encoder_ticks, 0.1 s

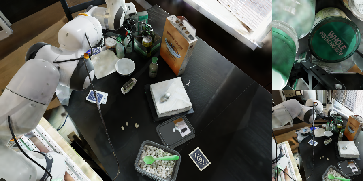R joints 16 76 10 -44 -16 136 12, 808 300 68, 29 7 -95, -27 96 -1, 80. Camera 233 -298 901, 33 29 -90, 66 -75 -1
2231,2915,2165,1549,1869,3596,2190,80

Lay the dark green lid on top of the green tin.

2229,2923,2170,1556,1872,3600,2180,40
